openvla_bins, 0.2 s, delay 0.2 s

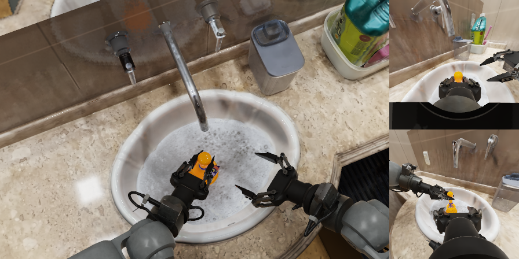R 122 95 1117, -71 -29 65, 54 -81 23, 89. L 30 64 1152, 41 -62 67, 89 44 -13, 31. Camera 1178, 0 -29 -96

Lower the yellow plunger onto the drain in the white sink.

124 130 130 129 128 125 255 130 130 135 128 128 128 0
